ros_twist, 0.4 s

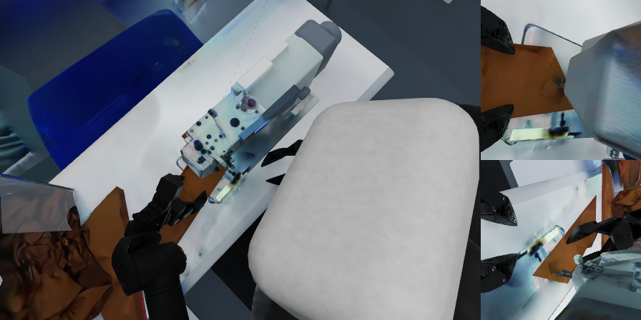R 206 -97 57, 39 72 -57, 88 -47 0, 39. L 339 76 7, 12 -62 -77, -98 -18 0, 71. Camera 161 56 872, 15 -15 -98, -71 -70 0

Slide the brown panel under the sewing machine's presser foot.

right_twist: {linear: {x: 0.000, y: 0.000, z: 0.000}, angular: {x: 0.00, y: 0.00, z: 0.00}}
right_gripper: {position: 0.041}
left_twist: {linear: {x: 0.022, y: -0.012, z: -0.002}, angular: {x: 0.00, y: 0.00, z: 0.05}}
left_gripper: {position: 0.070}
